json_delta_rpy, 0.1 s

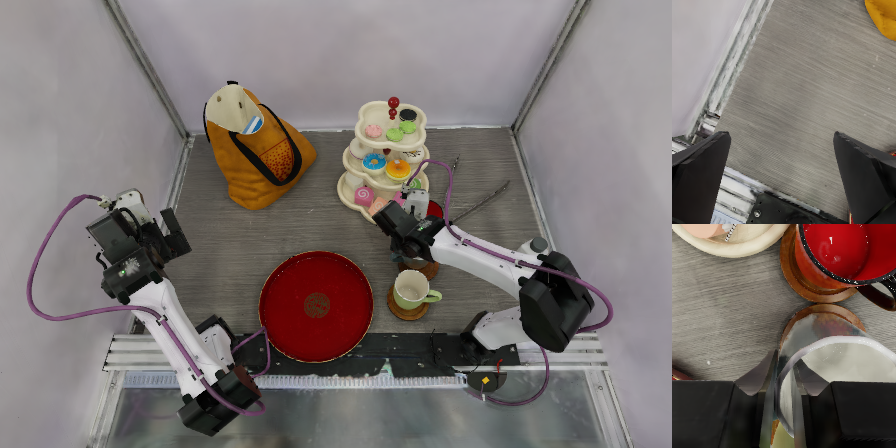R 256 -146 105, 63 -12 -77, -17 -99 1, 9. L 178 418 248, 69 33 -65, 43 -90 -1, 86. Camera -185 -6 963, 50 4 -86, 1 -100 -4

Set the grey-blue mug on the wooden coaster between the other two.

{"right": {"position": {"x": -0.1, "y": -0.1, "z": -0.4}, "grip": 0.00}}
